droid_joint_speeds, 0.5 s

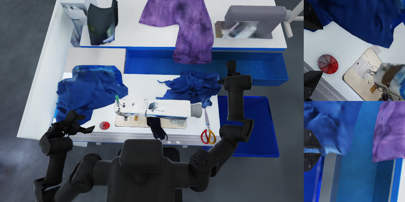R joints -51 -50 22 -69 -21 80 33, 579 -533 97, 39 -1 -92, 8 -100 4, 9. L joints 39 40 45 -146 -4 63 -79, 284 367 124, 36 -35 -87, -70 -71 -1, 84. Camera 68 -50 1209, 31 1 -95, 0 -100 -1

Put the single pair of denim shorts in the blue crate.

[-0.06, -0.38, 0.16, -0.18, -0.03, -0.35, 0.45, 1.00, 0.00, 0.00, 0.00, 0.00, 0.00, 0.00, 0.00, 0.21]
